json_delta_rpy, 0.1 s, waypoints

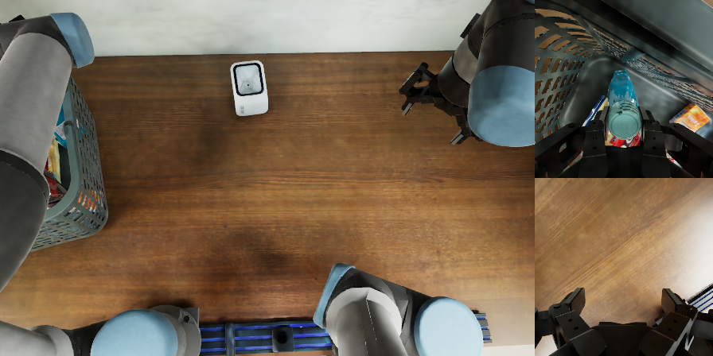R 332 -246 340, 1 -1 -100, -64 -77 0, 85. L 482 498 199, -1 0 -100, -72 -69 1, 30. Camera 19 57 894, 37 -4 -93, -4 -100 2

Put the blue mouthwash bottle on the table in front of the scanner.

{"right": {"position": {"x": -0.1, "y": 0.0, "z": -0.1}}, "left": {"position": {"x": 1.4, "y": 0.2, "z": 8.9}, "rotation": {"roll": 0.2, "pitch": -0.9, "yaw": 0.3}, "grip": 0.00}}
